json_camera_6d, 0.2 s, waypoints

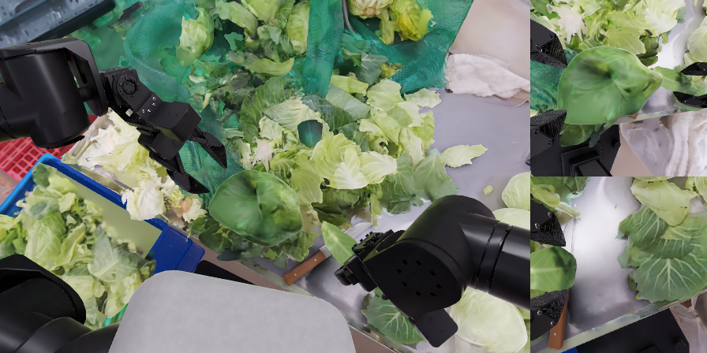R 187 171 697, 6 21 98, -78 61 -8, 55. L -100 2 674, 50 55 67, -53 81 -27, 53. Camera 813, 0 -33 -94
{"right": {"position": [0.187, 0.171, 0.697], "rotation": [0.618, 0.761, -0.199, -0.784, 0.614, -0.085], "gripper": 0.055}, "left": {"position": [-0.100, 0.002, 0.674], "rotation": [0.689, 0.217, -0.692, -0.526, 0.806, -0.271], "gripper": 0.053}}

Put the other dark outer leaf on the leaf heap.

{"right": {"position": [0.223, 0.145, 0.648], "rotation": [0.615, 0.763, -0.198, -0.786, 0.611, -0.089], "gripper": 0.050}, "left": {"position": [-0.100, 0.002, 0.674], "rotation": [0.689, 0.216, -0.692, -0.526, 0.806, -0.273], "gripper": 0.054}}
